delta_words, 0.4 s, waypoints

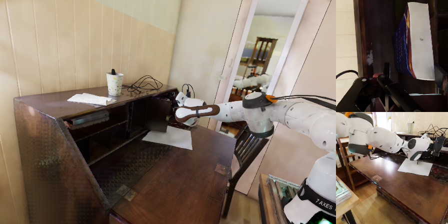R 28 328 1177, -72 18 67, 14 98 -12, 63. Camera 505, 6 33 94, 99 -17 0

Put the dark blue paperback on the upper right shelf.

R down 11 away 1 tipnear 1 open 25
